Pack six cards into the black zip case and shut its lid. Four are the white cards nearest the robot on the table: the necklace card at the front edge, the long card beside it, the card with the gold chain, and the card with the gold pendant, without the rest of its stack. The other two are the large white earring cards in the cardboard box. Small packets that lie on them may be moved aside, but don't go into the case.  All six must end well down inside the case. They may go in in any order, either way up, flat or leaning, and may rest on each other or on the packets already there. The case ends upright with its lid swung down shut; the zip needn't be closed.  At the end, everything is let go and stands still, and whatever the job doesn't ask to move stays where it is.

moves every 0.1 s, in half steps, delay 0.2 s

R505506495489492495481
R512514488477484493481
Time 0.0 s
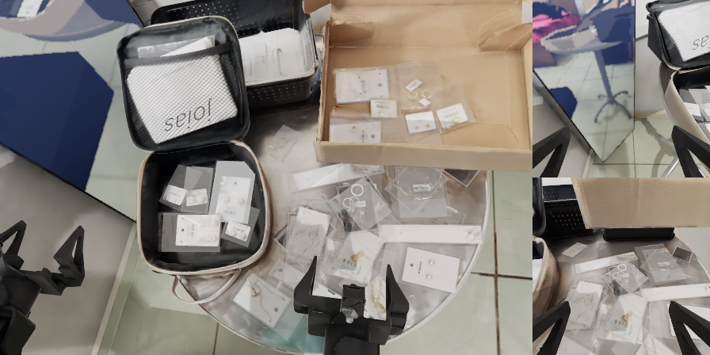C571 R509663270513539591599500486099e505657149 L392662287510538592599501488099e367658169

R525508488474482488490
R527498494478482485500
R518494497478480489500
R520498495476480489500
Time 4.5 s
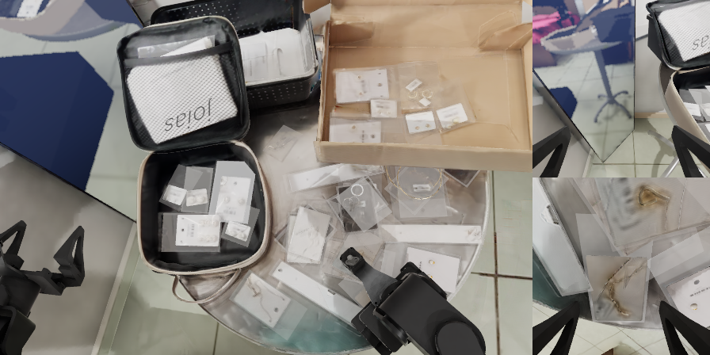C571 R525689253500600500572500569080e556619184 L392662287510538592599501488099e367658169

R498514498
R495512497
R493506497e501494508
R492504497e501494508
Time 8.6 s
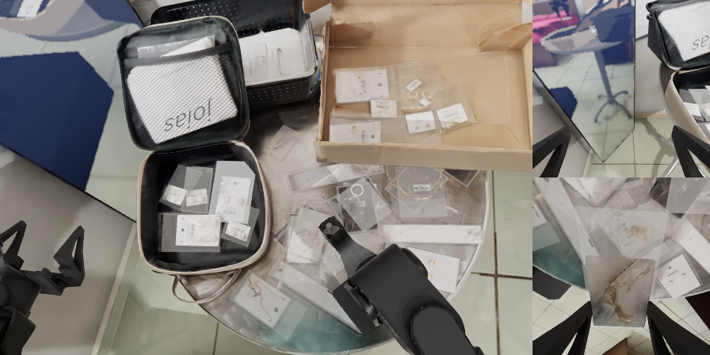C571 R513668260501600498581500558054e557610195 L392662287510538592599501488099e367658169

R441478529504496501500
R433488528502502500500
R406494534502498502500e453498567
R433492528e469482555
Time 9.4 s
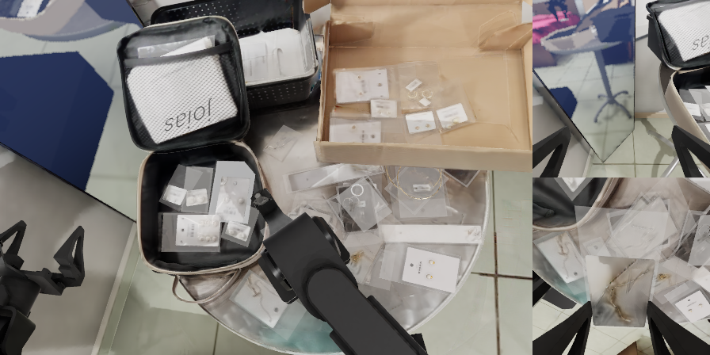C571 R491667270501600499585500553054e545608214 L392662287510538592599501488099e367658169

R450486529502498498500
R444490532502504500500
R418496534500502502500
R435492523e454472549
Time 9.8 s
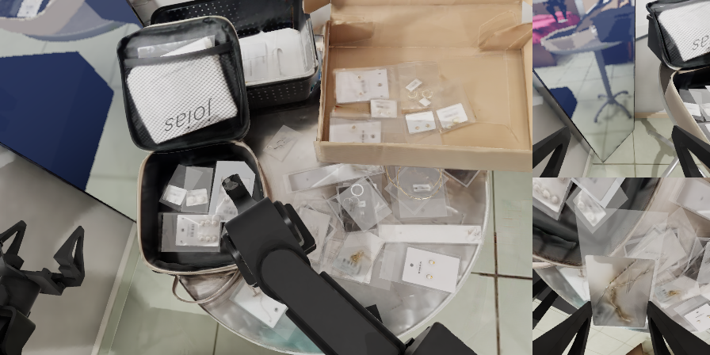C571 R480667275501600499586500551054e537606223 L392662287510538592599501488099e367658169

R447492528502502500500e457460551
R453490537503504493500
R422496537504504499500
R432498520
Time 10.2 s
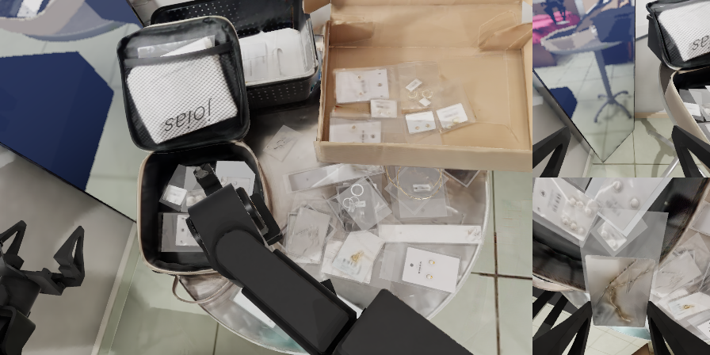C571 R470667280501600499588500547054e528604231 L392662287510538592599501488099e367658169

R460522516e458480528
R476544518502502498500e459482526
R477548519501502494500
R469524510
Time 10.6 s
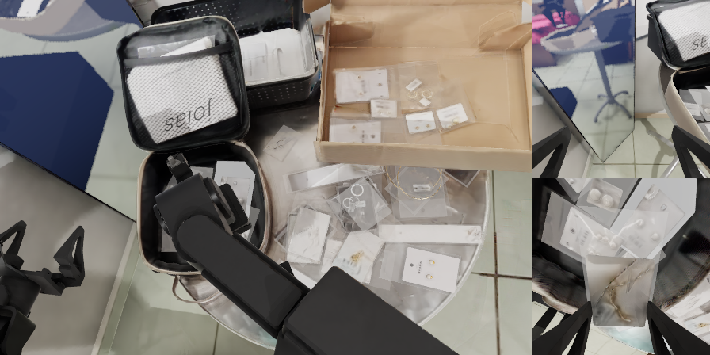C571 R461673283501600499589500546054e519603236 L392662287510538592599501488099e367658169

R482526499
R495536493e486502504
R492544487e482504505
R490536487496496499500
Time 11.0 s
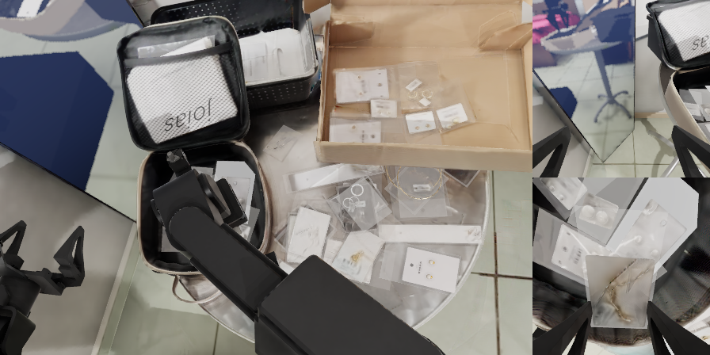C571 R458677287500600502589500545054e514603238 L392662287510538592599501488099e367658169

R487522496
R487520492
R486522486
R484524484
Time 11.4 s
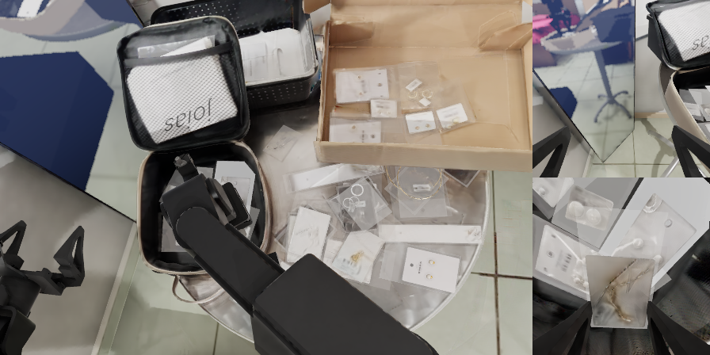C571 R459681287501600501589498545054e512603238 L392662287510538592599501488099e367658169

R482524486
R484524486e484504504
R486518486e486500504
R488508490
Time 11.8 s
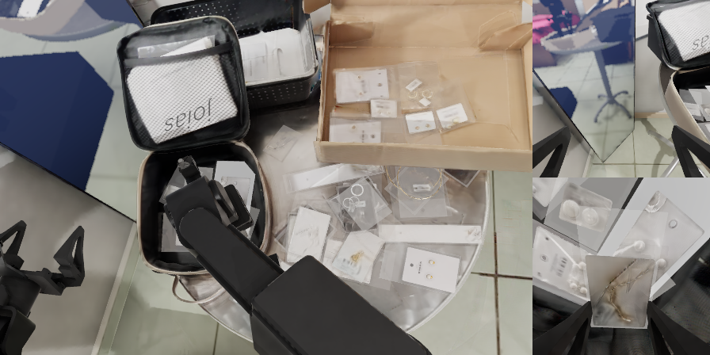C571 R458685286500600500589500545054e511604238 L392662287510538592599501488099e367658169

R487500496
R486498498
R485498496
R485498496
R487498496
R490498497
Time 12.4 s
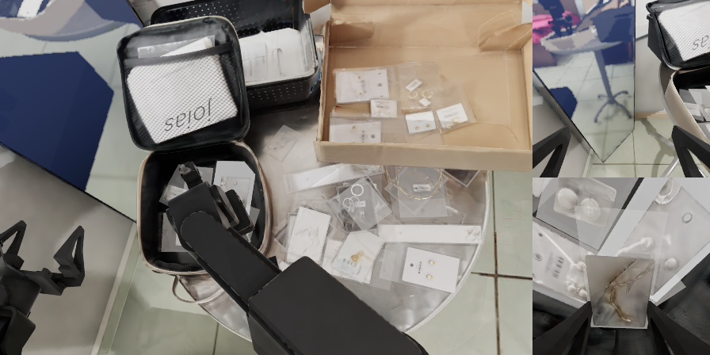C571 R458686285501600500589499546054e510604238 L392662287510538592599501488099e367658169

R495500497
R496500499
hold
hold
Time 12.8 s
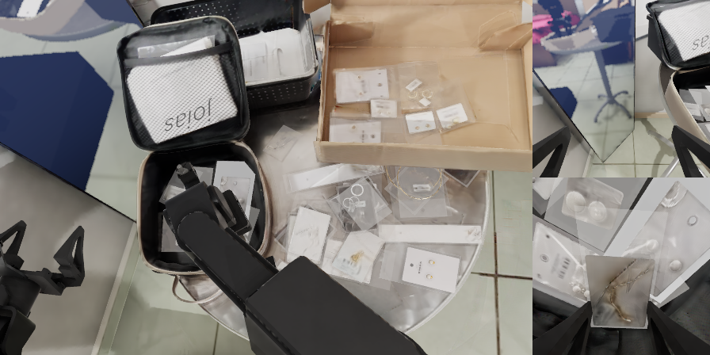C571 R457686285500600499589500546054e510605239 L392662287510538592599501488099e367658169

R498500498500498500521
R498500498500500500521
R498500500500500500514
hold
hold
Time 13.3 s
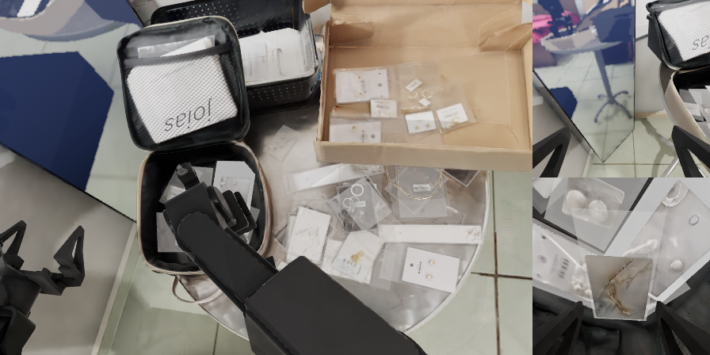C571 R457686285501600499589500546073e509605239 L392662287510538592599501488099e367658169

hold
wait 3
R502474500
R502448500
R509410505
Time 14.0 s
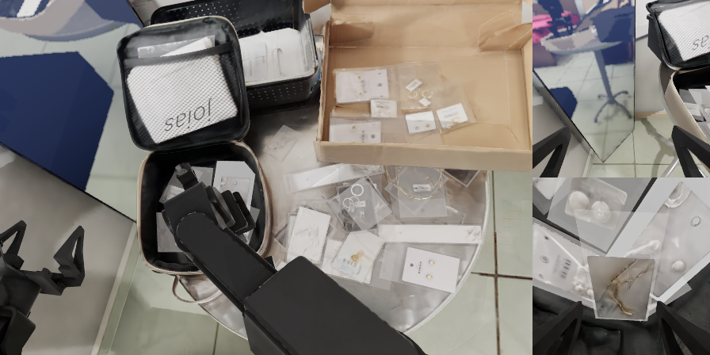C571 R457686284501600499589500546073e510603239 L392662287510538592599501488099e367658169

R530386512
R554406513506514499500
R563436503506526499500
R573474490500532500500e562474481
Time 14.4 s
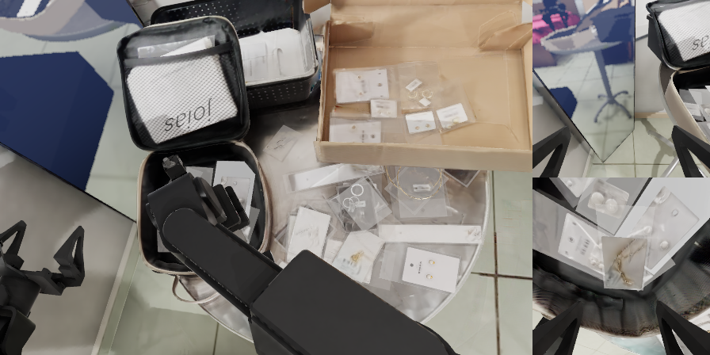C571 R459669285501600500590499543073e516597239 L392662287510538592599501488099e367658169

R581488487500532502500e561476477
R577488499504522497500
R576490497502524498500
R576492493502528498500
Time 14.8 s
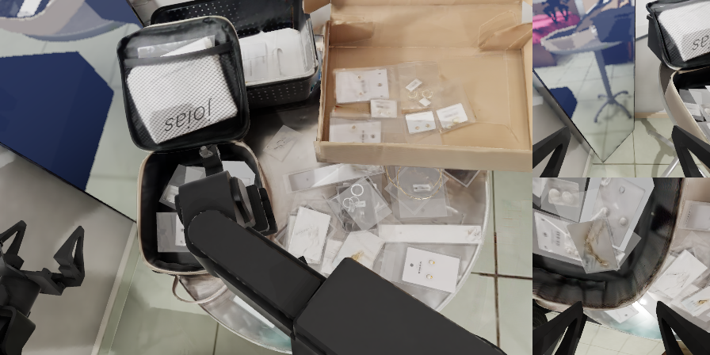C571 R471666282500600499597500524073e526593236 L392662287510538592599501488099e367658169

R570494492502526500500
R575502489500526500500
R574510483498528502500e546496469
R574516479498526500500e544498470
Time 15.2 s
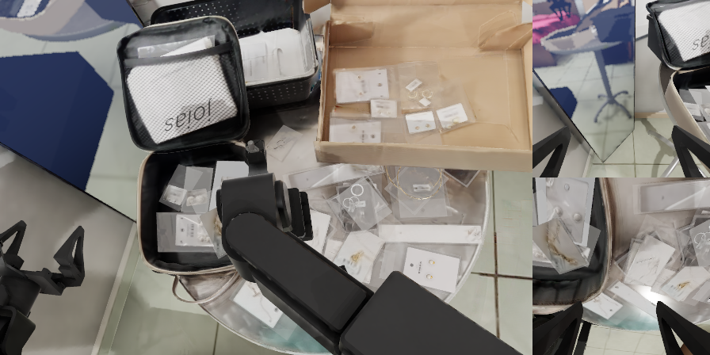C571 R483664282501600501600499507073e534592232 L392662287510538592599501488099e367658169

R582520482497528496500
R578526483498532498500
R562528481498528500500
R566536483498530500500
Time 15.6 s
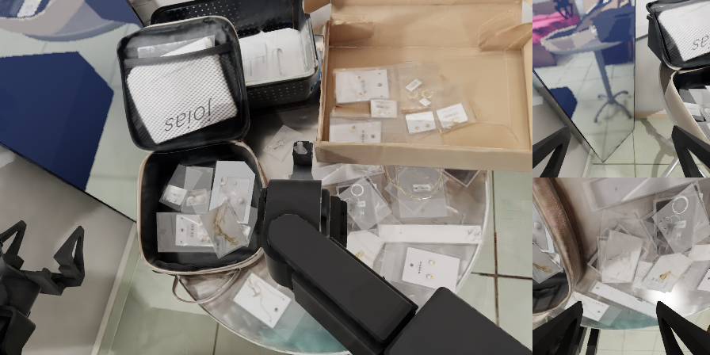C571 R495667280500600501599500488073e540592227 L392662287510538592599501488099e367658169

R571544486498534500500
R565540485496528499500
R562544483495526497500
R553538490498526498500
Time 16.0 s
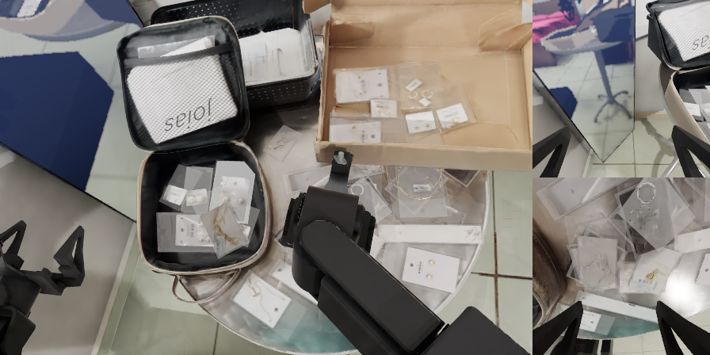C571 R504673278500600500596500471073e543596223 L392662287510538592599501488099e367658169

R553542486496526501500
R550540485496522499500
R544528486498516498500
R535524489498510498500
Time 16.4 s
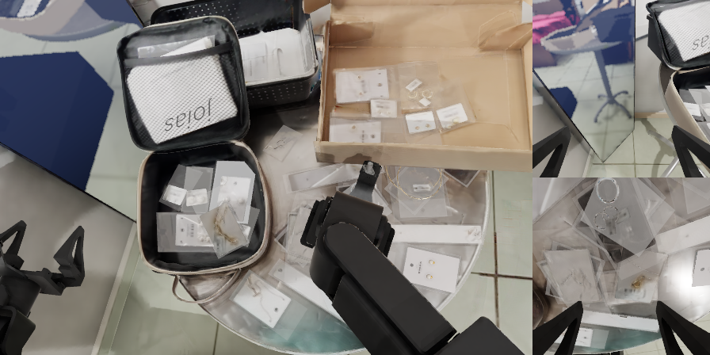C571 R509678278499600501591501459073e544600220 L392662287510538592599501488099e367658169

R529526490498508498500
R527528488496506499500
R520528487496506499500
R519524491498506498500
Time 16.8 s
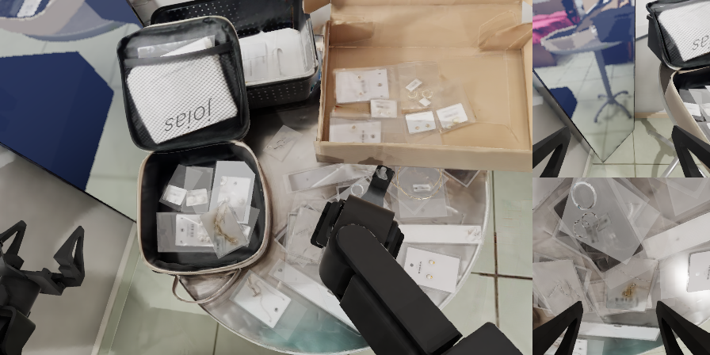C571 R512681278499600501590501457073e544602219 L392662287510538592599501488099e367658169

R517526490
R513524490
R511518490
R507512493
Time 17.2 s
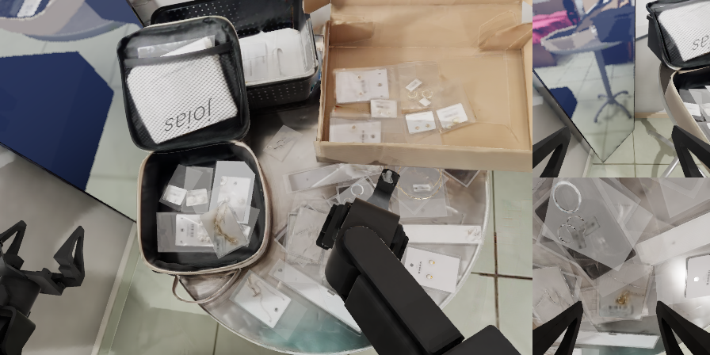C571 R514684277500600501589500455073e544603218 L392662287510538592599501488099e367658169

R505510493
R505510493
R505508493
R503508493
R503504495
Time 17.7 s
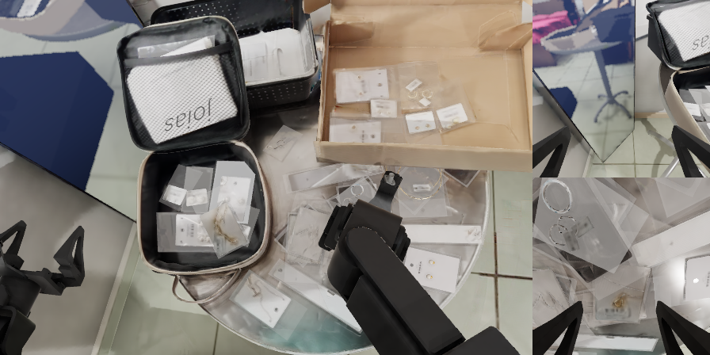C571 R515685277500600500589500455073e544604218 L392662287510538592599501488099e367658169

hold
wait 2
R499504496500504500500
R497508494500508500500
R493510491498508500500
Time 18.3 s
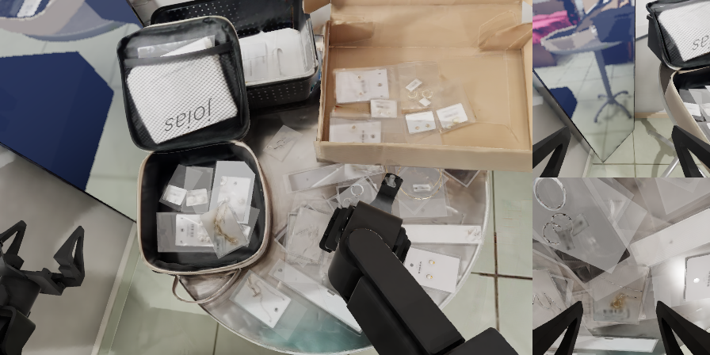C571 R515685276500600500588500453073e544605217 L392662287510538592599501488099e367658169

R487510492500506500500
R486508498500504500500
R485508496
R490508499
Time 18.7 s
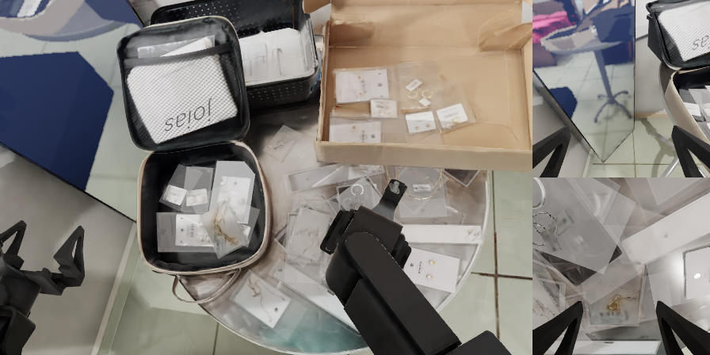C571 R515688275501600500586499448073e544606217 L392662287510538592599501488099e367658169

R494510501
R498510500
R494510501
R494506501
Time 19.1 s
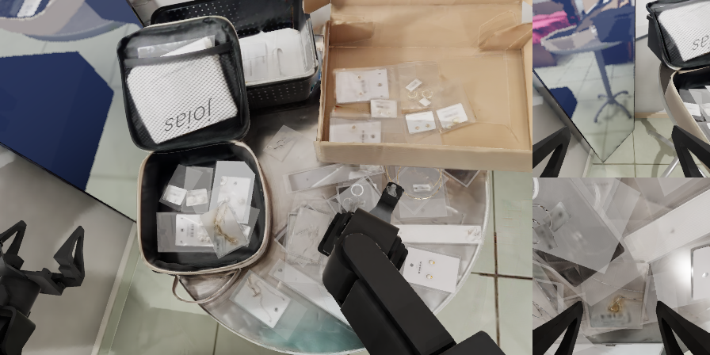C571 R514689275501600499586499448073e543607217 L392662287510538592599501488099e367658169

R494504501
R494502501
R494502501
R494502501
R494502501
R496502501
R496502501
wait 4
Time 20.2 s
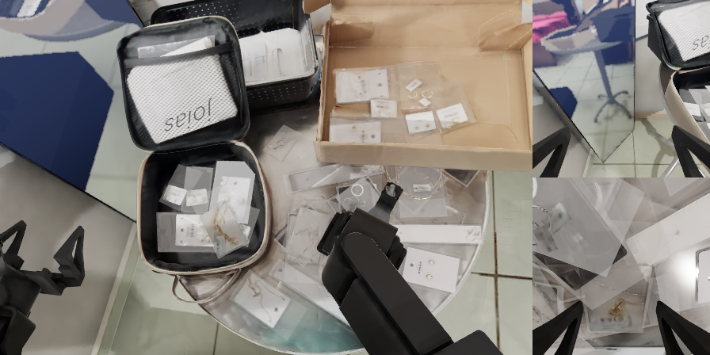C571 R514690275500600500586499448073e542608217 L392662287510538592599501488099e367658169

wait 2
R500500498500502500495
R500500498500502500495
R500502498500500500491
R503502495500500500491
R504500497500502500491
R504500497500502500491
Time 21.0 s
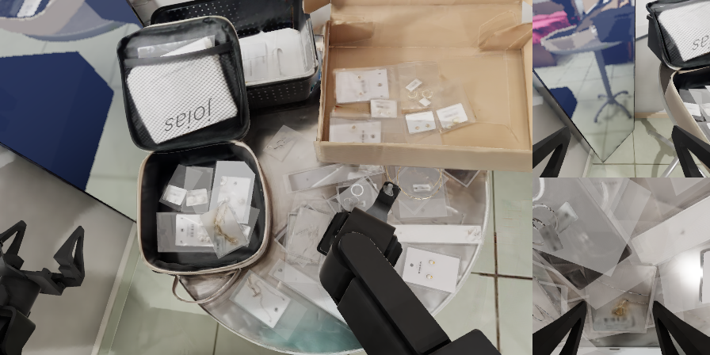C571 R513690275500600500586500448061e542608217 L392662287510538592599501488099e367658169

R504500497500500500491
R504500497500500500491
R504500497500500500495
R504500497500500500495
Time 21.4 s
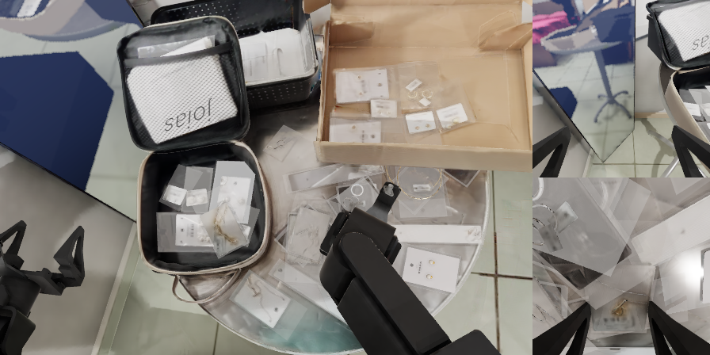C571 R513690275500600500585500448056e542608217 L392662287510538592599501488099e367658169

R504500497500500500495
R504500497500500500506
hold
hold
